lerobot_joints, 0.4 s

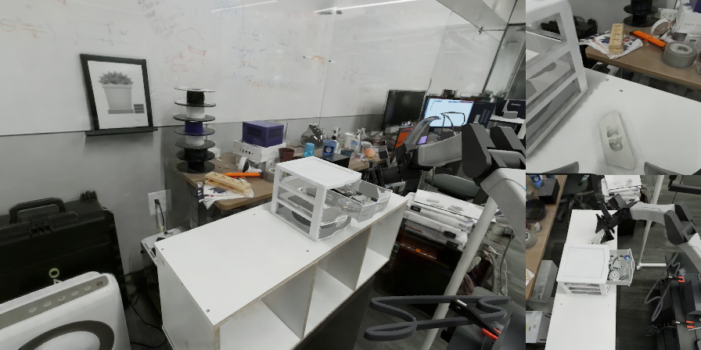R joints -41 152 123 -24 -58 -47, 525 -289 52, 79 43 -43, 47 -88 -2, 73. Camera 110 530 430, 71 -60 -37, -62 -78 8
{"j1.pos": -41.1, "j2.pos": 151.6, "j3.pos": 122.5, "j4.pos": -24.4, "j5.pos": -58.0, "j6.pos": -47.5, "grip.pos": 98}

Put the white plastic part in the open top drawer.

{"j1.pos": -37.4, "j2.pos": 158.0, "j3.pos": 131.0, "j4.pos": -22.9, "j5.pos": -53.6, "j6.pos": -44.0, "grip.pos": 98}
